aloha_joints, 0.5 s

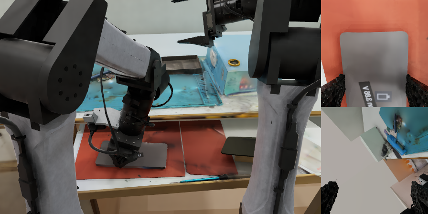R joints -10 117 110 -59 -70 57, 464 -64 262, 30 90 -31, -58 -9 -81, 94. L joints -23 105 63 -55 -17 -106, 278 84 18, 1 31 -95, 99 -14 -4, 75. Camera -149 -11 522, 76 0 -65, -2 -100 -2
[-0.403, 1.833, 1.098, -0.954, -0.294, -1.856, 0.80, -0.169, 2.042, 1.918, -1.035, -1.224, 0.988, 1.00]

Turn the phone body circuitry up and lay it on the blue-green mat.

[-0.333, 1.702, 1.457, -1.294, -0.079, -1.780, 0.68, -0.176, 2.055, 1.948, -1.073, -1.226, 0.967, 1.00]
